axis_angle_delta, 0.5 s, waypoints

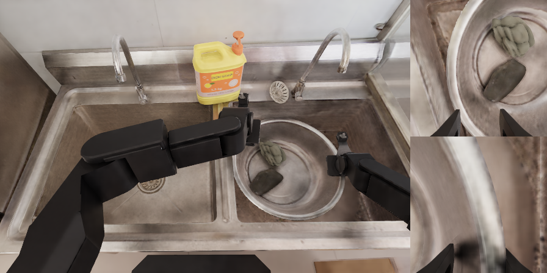R 448 -489 98, 32 -20 -93, -7 -98 19, 36. L 481 -150 248, 22 -26 -94, -21 -95 21, 32. Camera 154 -41 836, 50 1 -87, -1 -100 -2

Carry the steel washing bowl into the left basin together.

right position: 0.2 0.9 0.0; rotation: 0.56 0.24 0.79 1.8; gripper: 2.9
left position: 0.0 0.0 0.0; rotation: 0.36 -0.89 -0.27 0.1; gripper: 3.1
